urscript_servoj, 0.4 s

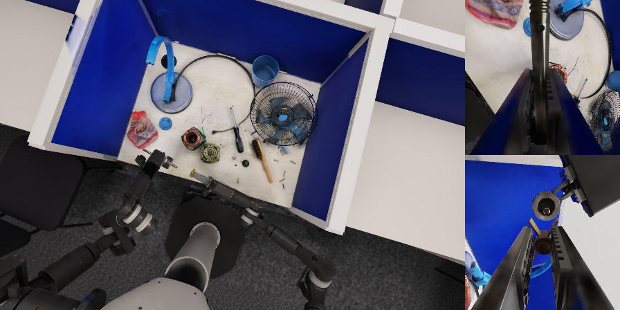R joints 126 -80 -1 69 32 46 98, 413 75 195, 19 92 35, -7 -34 94, 13. L joints 60 106 -44 -114 22 124 -103, 437 222 257, 55 10 -83, 79 -37 49, 8. Camera 435 -57 1228, 9 2 -100, 28 -96 0
servoj([2.2015, -1.4025, -0.0200, 1.2040, 0.5587, 0.7983, 1.7092]) # right
rq_move(214) # right
servoj([1.0558, 1.8483, -0.7684, -1.9816, 0.3887, 2.1708, -1.7966]) # left
rq_move(231) # left

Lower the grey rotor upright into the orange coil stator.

servoj([2.1961, -1.4020, -0.0203, 1.2060, 0.5597, 0.7989, 1.7084]) # right
rq_move(255) # right
servoj([1.0353, 1.8337, -0.7227, -1.9724, 0.3446, 2.1859, -1.8645]) # left
rq_move(255) # left
